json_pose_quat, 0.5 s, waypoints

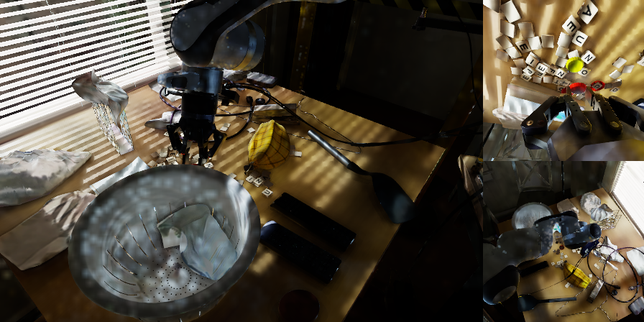R 723 -29 45, 2 43 -90, -100 5 0, 34. Camera 477 476 529, 19 -74 -65, -97 -26 1
{"arm": {"position": [0.723, -0.029, 0.045], "rotation": [0.162, -0.673, 0.706, 0.152], "gripper": 0.034}}

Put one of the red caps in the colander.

{"arm": {"position": [0.709, 0.052, 0.201], "rotation": [0.045, -0.625, 0.778, 0.045], "gripper": 0.000}}
